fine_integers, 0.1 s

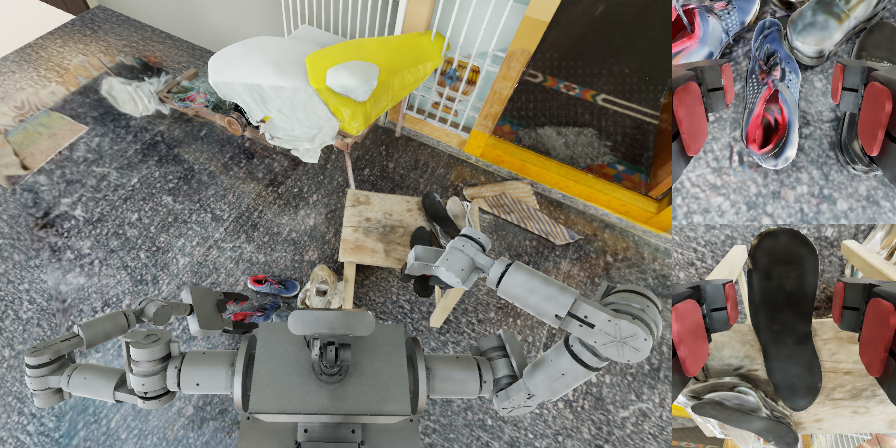R 314 -294 525, 23 -2 -97, 16 99 2, 106. L 320 344 123, 22 -53 -82, -92 -39 0, 106. Camera -144 1 1586, 53 -1 -85, 1 -100 2
31399,-29380,52506,2398,28993,18,10582,32005,34362,12332,22672,-14933,7104,10600

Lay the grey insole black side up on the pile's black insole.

31406,-29365,51356,2425,29040,23,10570,32025,34380,12345,22673,-14936,7108,10600
